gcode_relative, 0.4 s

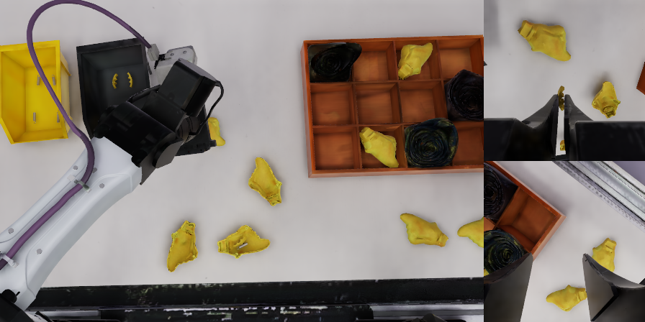R 260 -447 139, 54 -45 -71, -76 -62 -19, 59. L 345 62 111, 39 -16 -91, 9 -97 21, 7. Camera 155 -8 863, 19 0 -98, 0 -100 0

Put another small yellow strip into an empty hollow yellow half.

T1 G91 G1 X-34.8 Y-17.3 Z-36.5 A2.2 B6.2 C-4.6 S60.0
T2 G91 G1 X-28.4 Y-48.7 Z-13.3 A1.9 B2.6 C1.7 S0.0
